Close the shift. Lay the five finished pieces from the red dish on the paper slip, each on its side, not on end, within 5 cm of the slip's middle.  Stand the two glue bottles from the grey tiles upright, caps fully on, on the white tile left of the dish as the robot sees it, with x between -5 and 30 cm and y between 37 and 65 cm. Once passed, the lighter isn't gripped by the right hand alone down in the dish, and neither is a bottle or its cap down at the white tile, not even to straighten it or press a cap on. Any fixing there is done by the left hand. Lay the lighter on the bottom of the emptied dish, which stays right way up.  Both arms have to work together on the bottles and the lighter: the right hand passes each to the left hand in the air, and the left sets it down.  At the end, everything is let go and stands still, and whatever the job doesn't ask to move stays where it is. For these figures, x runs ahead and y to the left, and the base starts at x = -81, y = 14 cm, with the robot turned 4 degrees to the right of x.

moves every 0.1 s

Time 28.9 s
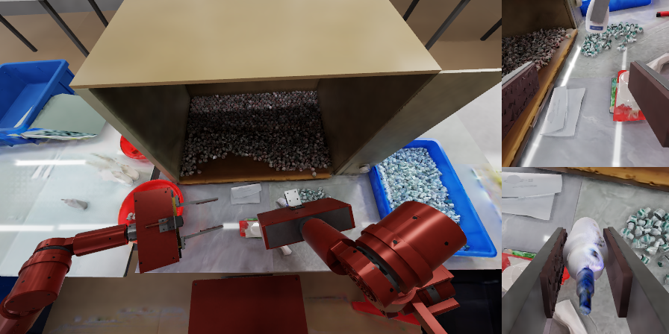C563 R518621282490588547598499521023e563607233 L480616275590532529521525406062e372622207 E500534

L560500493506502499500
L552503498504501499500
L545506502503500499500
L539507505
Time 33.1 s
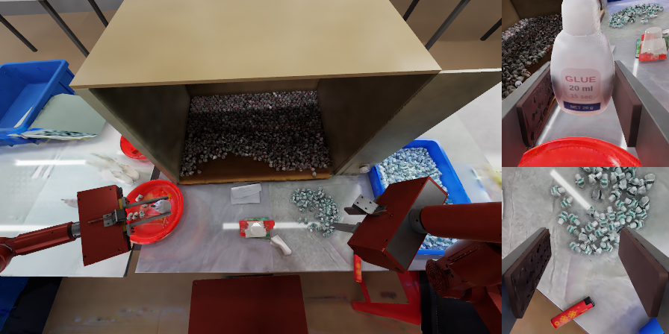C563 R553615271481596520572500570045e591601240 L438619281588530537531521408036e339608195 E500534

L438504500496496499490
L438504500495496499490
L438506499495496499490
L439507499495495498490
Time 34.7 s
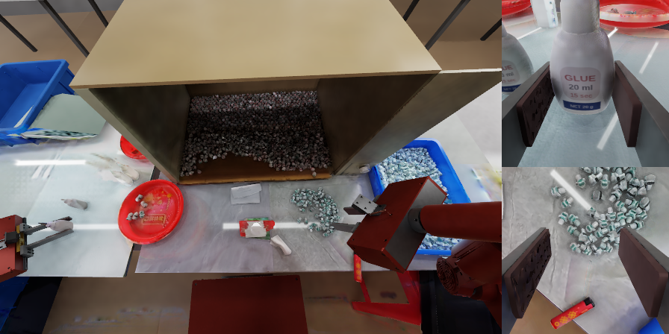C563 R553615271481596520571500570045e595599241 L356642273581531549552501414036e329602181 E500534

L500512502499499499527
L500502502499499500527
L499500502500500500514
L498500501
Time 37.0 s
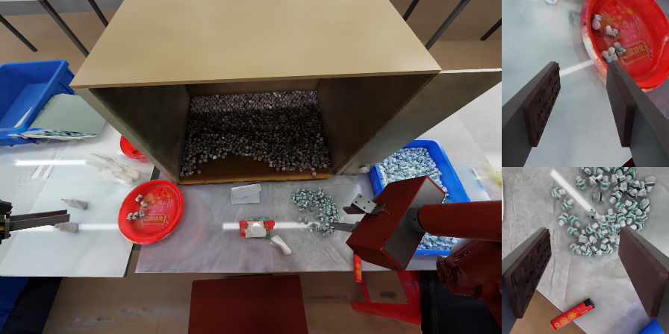C563 R552615271481596520571500570045e595599241 L374621275555577533583455467032e316569186 E500534

L531503496477479511500
L532505498479477512500
L532506501480476513500
L534510506482476513500
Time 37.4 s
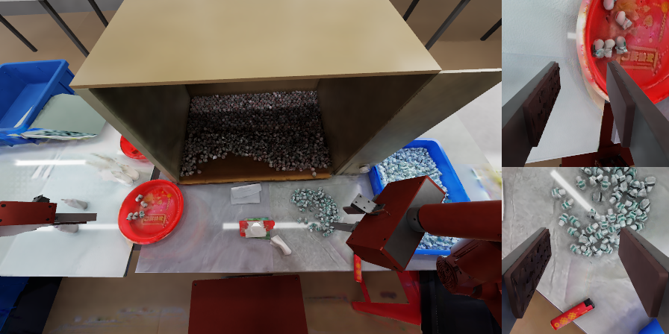C563 R552615271481596520571500570045e595599241 L387625274531593519593466516031e327571208 E500534

L536513510483475514500
L537520521486475515500
L537526530488476515500
L530523527491481512500e574515538
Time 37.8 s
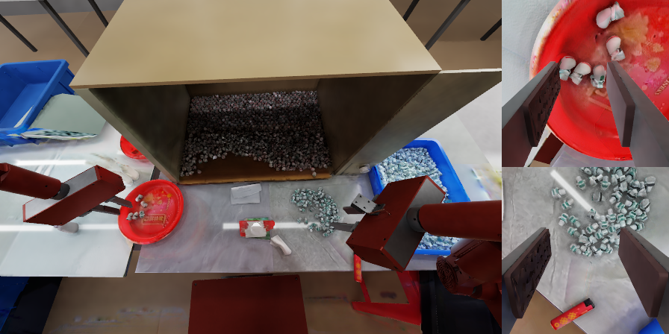C563 R552615271481596520571500570045e595599241 L402634285506600504583493555031e352575233 E500534

L524519522494485509500e564516523
L515509511497492504500
L504501502
hold
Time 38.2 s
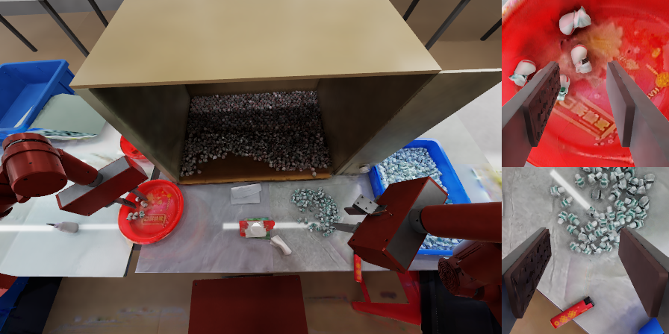C563 R553615271481596520572500570045e596599241 L407638289500600499578500563031e367579239 E500534

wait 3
L498510500
L497519501
L498520500
L500518500e508520495
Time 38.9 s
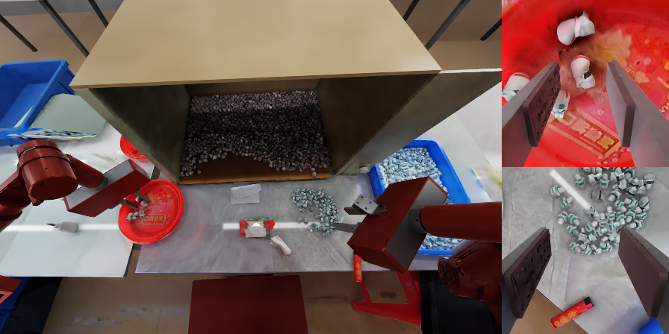C563 R553615271481596520572500570046e596599241 L406645290500600500577500563031e367582238 E500534

L500511500500500500469e509517496
L501504499500500500469
L500500500500500500485
L500499500500500500489
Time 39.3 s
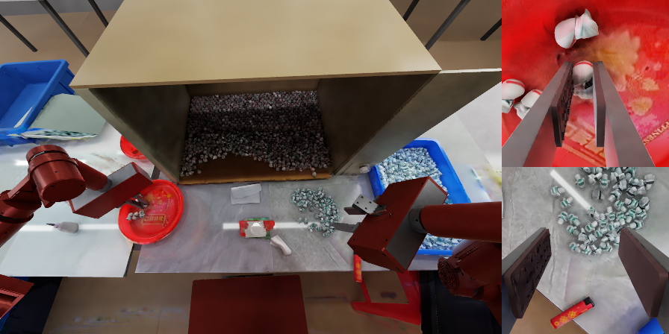C563 R553615271481596520571500570046e596599241 L406647289500600500577500563012e368585237 E500534

L500499500500500500489
L500500500500500500489
L500485500501505499490
L501469500502509498490
L520468497505519495490
L540473492508528493490
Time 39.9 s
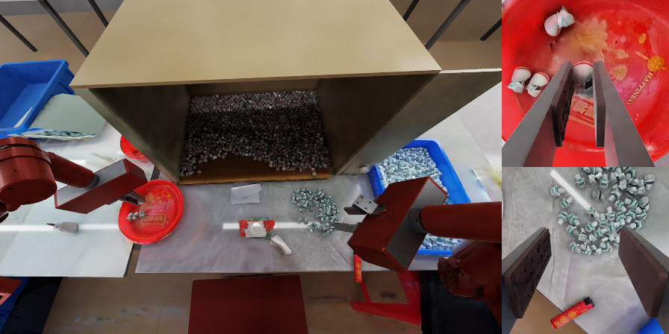C563 R553615271481596520571500570046e596599241 L412636289506600505589493544012e367582238 E500534

L551484490510531493490e512511500
L557493489511531494490e519517499
L560498492511529495490
L560499497511528496490
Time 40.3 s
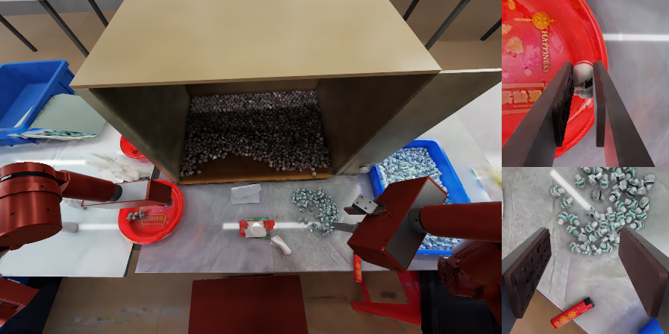C563 R553615271481596520571500570046e596599241 L437632287519597516598482497012e375587238 E500534

L560500502511526497490
L559502505512524498490e537514499
L559503509512522498490e542516497
L560504511511521498490
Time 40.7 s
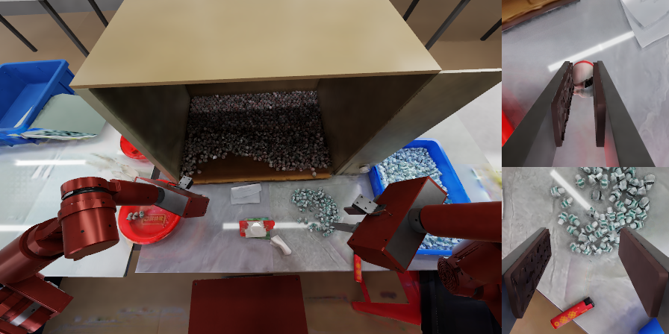C563 R553615271481596520571500570046e596599241 L463634291529593524589483458012e390591239 E500534

L559504512512521499490
L559503513513520499490e540502496
L558504513513519500490e542503493
L557505512512518500490
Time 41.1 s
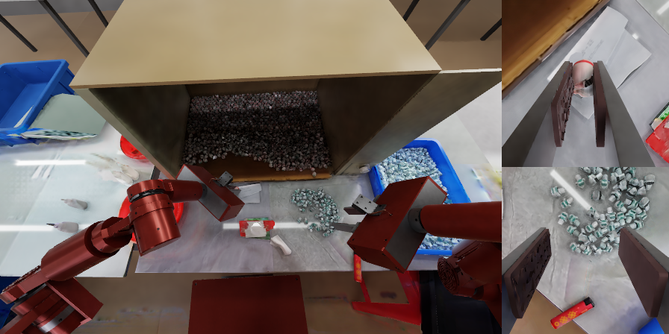C563 R553615271481596520571500570046e596599241 L488636298537587532572495431012e405591238 E500534

L541509509509512500490
L526515506505507500490
L514520505502504500490e516509491
L507522504e513512490
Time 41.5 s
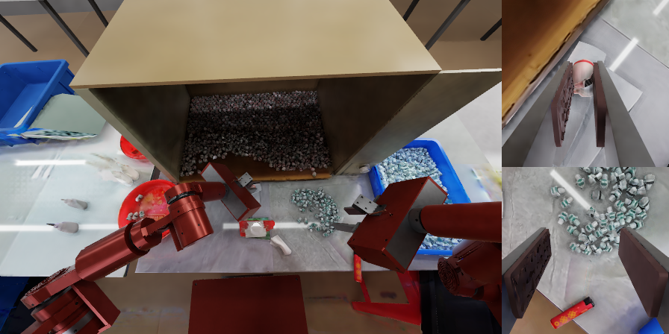C563 R553615271481596520571500570046e596599241 L498643302540585534564500424012e414592236 E500534

L504513501500500500514
L501503500500500500509
hold
hold
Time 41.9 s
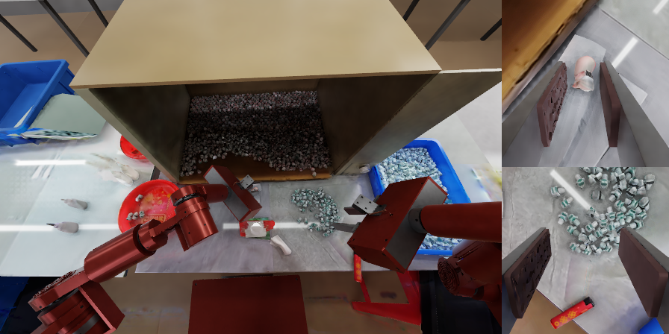C563 R553615271481596520571500570046e596599241 L498646301540585534565500424022e415593235 E500534

hold
hold
L495484497
L490468493
L469472489499502504516
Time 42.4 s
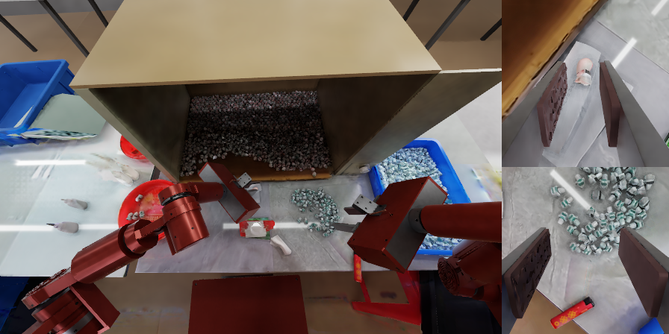C563 R553615271481596520572500570046e596599241 L495637299540586533564501423027e411592237 E500534

L448483487497504508516
L439491487496505509500
L436495487497506509500e465505502
L436497487496506509500e468506500
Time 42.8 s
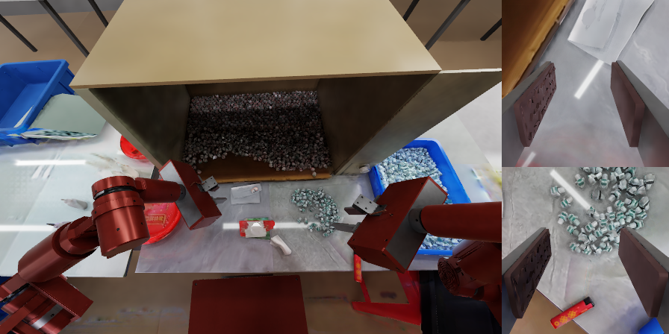C563 R553615271481596520572500570046e596599241 L469633292531592525557504418038e396592239 E500534

L437499486495505509500
L437499488496505510500
L436500489496506510500
L436502491494507510500
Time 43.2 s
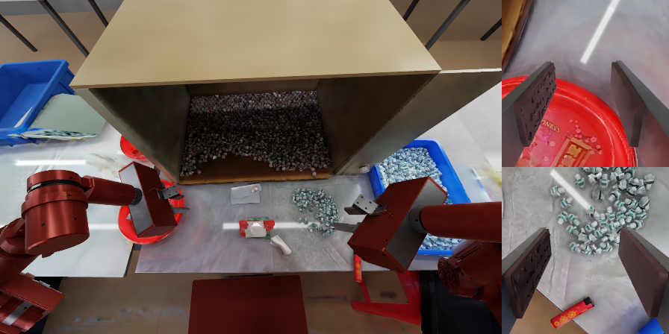C563 R553615271481596520572500570046e596599241 L442633285519597515548505412038e381591238 E500534

L436505493494507510500
L436508496494507511500e473495496
L436510497493508512500e476494497
L447509498493507509500
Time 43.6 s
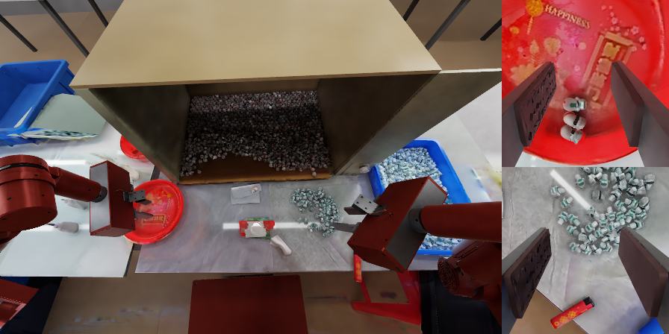C563 R553615271481596520571500570046e596599241 L415637282504600503536502407038e370588236 E500534

L458507499495505507500
L478504499498502504500
L495501500
hold
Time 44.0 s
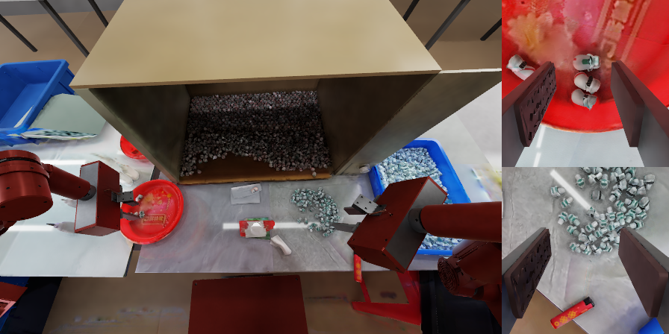C563 R553615271481596520571500570046e596599241 L406638282499600500533500406038e366587236 E500534

hold
L501509499500494500500
L502519499500489500500
L501521499499493500500
L500518499
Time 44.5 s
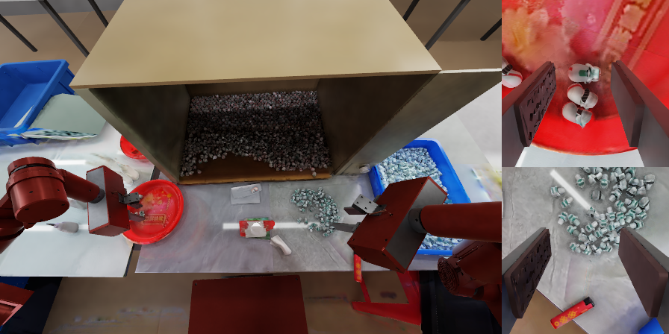C563 R553615271481596520571500570046e596599241 L407645282500600500543500410038e366590234 E500534

L500510499500500500462
L500503500500500500462
L500500500500500500478
L500500500500500500478
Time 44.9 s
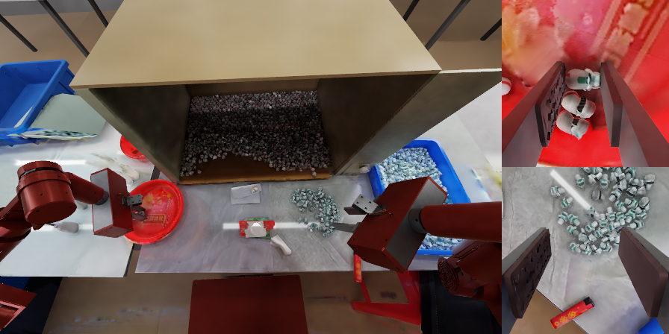C563 R553615271481596520571500570046e596599241 L407647281500600499542499409023e367591234 E500534

L500500500500500500478
hold
L500483500500500499490
L501467500501501497490
L524468502502503493490
L547474502502504491490
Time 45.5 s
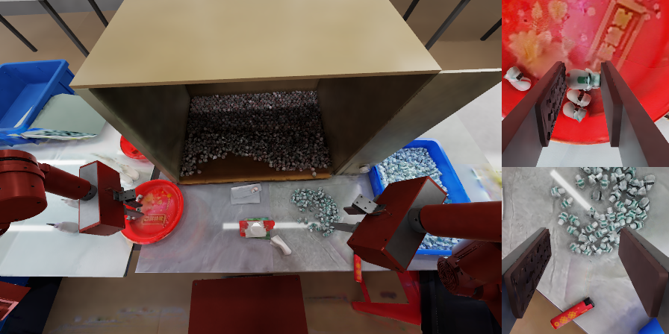C563 R553615271481596520571500570046e596599241 L413636282506600501540499408023e369588236 E500534

L558484503503504490490
L562493504503504490490
L563498506502504491490
L563500509503504491490
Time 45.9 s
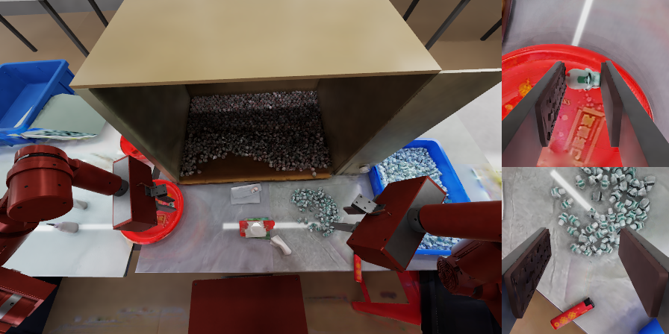C563 R552615271481596520571500570046e596599241 L440633285521598505534497406023e382587239 E500534

L562502513503504491490
L561503515502504492490
L561503517503504493490
L561504518503503493490
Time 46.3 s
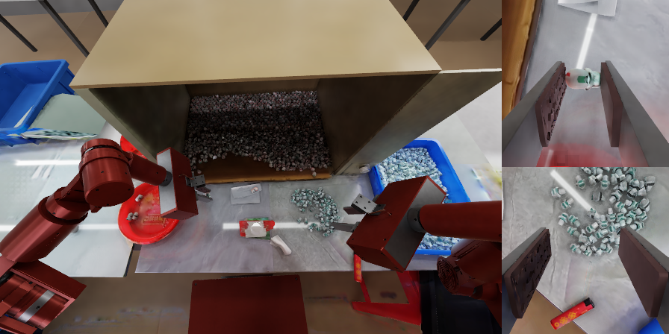C563 R552615271481596520571500570046e596599241 L466635294533594508529498404023e398585241 E500534

L560504518503503492490
L560504517503503492490
L545510512502502495490
L530515508501501497490
